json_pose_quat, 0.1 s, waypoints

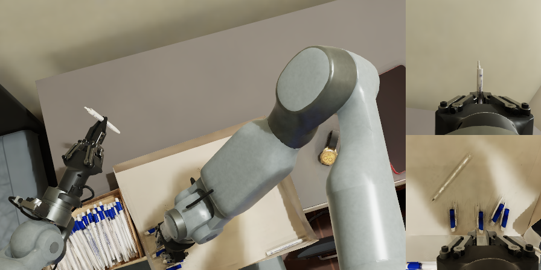R 232 55 38, -5 34 -94, -99 -13 1, 19. L 519 79 213, 76 -65 -4, -55 -67 50, 9. Camera 152 -24 1248, 25 -8 -96, -32 -95 0
{"right": {"position": [0.232, 0.055, 0.038], "rotation": [0.113, -0.741, 0.648, 0.134], "gripper": 0.019}, "left": {"position": [0.519, 0.079, 0.213], "rotation": [0.398, 0.719, -0.067, 0.566], "gripper": 0.009}}

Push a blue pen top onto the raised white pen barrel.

{"right": {"position": [0.232, 0.056, 0.037], "rotation": [0.119, -0.739, 0.650, 0.133]}, "left": {"rotation": [0.397, 0.719, -0.067, 0.566], "gripper": 0.000}}
